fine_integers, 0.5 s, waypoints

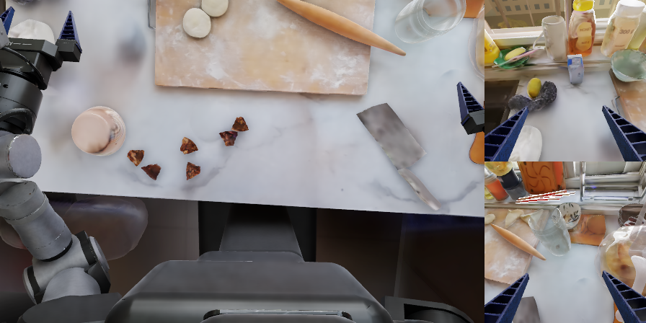R 340 -421 175, 78 24 -58, 20 -97 -14, 103. L 465 374 174, 88 -5 -48, -8 -100 -3, 103. Camera 294 -8 849, -14 3 -99, -1 -100 -3
34008,-42110,17487,-26088,-1655,-13047,10340,46462,37379,17442,26878,-1286,16020,10340

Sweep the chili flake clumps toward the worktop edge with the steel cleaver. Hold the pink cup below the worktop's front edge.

30130,-40304,13952,-24726,7281,-9971,10340,45499,47643,15289,25771,1279,20851,10340
